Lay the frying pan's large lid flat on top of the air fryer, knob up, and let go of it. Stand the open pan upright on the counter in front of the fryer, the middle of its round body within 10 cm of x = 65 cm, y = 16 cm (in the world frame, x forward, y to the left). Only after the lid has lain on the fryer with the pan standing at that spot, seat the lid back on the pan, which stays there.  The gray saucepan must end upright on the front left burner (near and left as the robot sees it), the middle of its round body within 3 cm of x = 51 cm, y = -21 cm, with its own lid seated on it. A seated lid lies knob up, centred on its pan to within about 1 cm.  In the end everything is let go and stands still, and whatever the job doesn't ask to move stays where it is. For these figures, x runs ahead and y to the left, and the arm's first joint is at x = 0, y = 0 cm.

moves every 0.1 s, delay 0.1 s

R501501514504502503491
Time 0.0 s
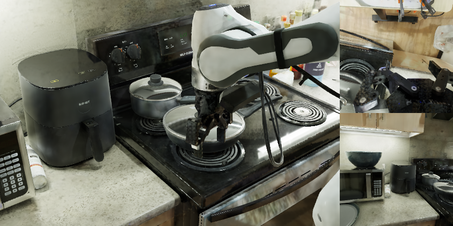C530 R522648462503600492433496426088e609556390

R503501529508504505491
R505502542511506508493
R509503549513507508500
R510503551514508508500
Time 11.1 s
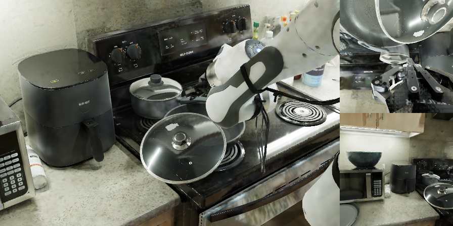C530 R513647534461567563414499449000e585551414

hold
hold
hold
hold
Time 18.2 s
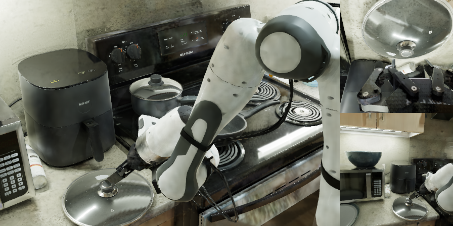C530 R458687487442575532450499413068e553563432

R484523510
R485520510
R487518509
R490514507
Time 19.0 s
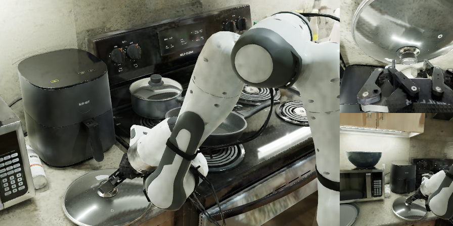C530 R452696490442575532451499413068e545570438

R492511505
R494509505
R496507504
R497505503
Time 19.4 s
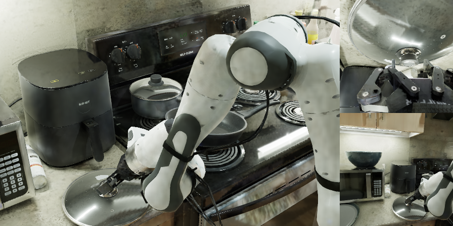C530 R451697491442575532451499413068e543571439

R498504502
R499504502
R499504501
R499503501
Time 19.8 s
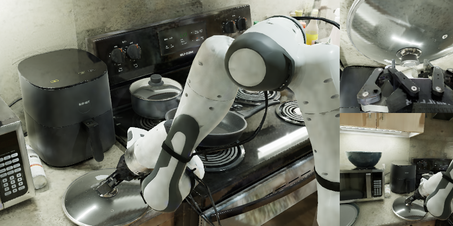C530 R450698492442575533450499413068e543572439

R499502501
hold
hold
hold
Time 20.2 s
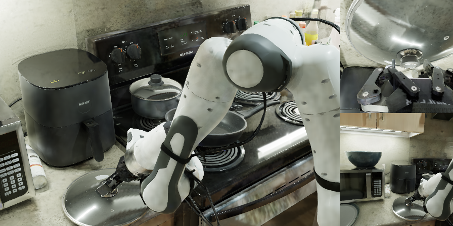C530 R450699492442575533450500413068e542573439

hold
hold
R501499499500499500460
R501499499500499500460
R501499499500499500460
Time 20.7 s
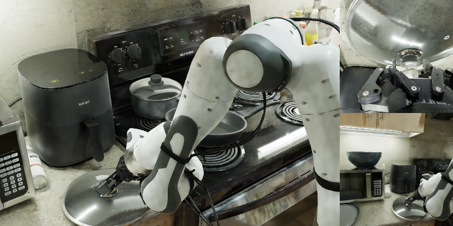C530 R450699492442575533450500413055e542573439

R501499499500500500460
R501500499500500500460
R501500499500500500460
R501500499500500500460
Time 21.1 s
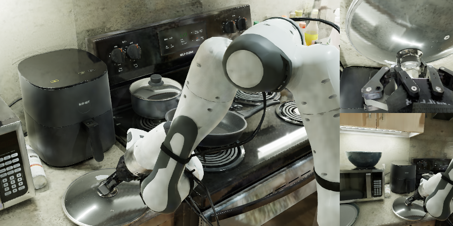C530 R450699492442575533451500413047e542573439

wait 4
R502493498
R502486496
R504474495
R505462494
R505451494
R505443494
